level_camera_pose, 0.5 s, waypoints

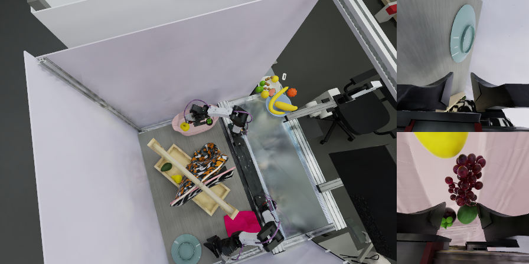R 2 1363 442, -33 94 3, -32 -14 94, 85. L 58 1348 -477, -77 50 -40, -44 -87 -23, 45. Camera 1432, 0 97 23, 100 0 0
R500841360467594503468486594085 L515837131423550460456413477045

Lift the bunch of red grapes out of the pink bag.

R499847362467594506472484595086 L515837131423549460456413477046
